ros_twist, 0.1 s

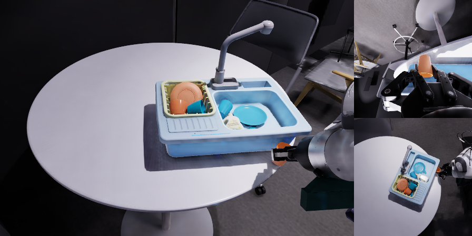R 473 -13 41, 54 -37 -75, 55 83 -1, 40. Camera 328 465 502, 59 -48 -65, -61 -79 3

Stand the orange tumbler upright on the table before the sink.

twist: {linear: {x: 0.000, y: 0.000, z: 0.000}, angular: {x: -0.02, y: -0.04, z: 0.01}}
gripper: {position: 0.059}
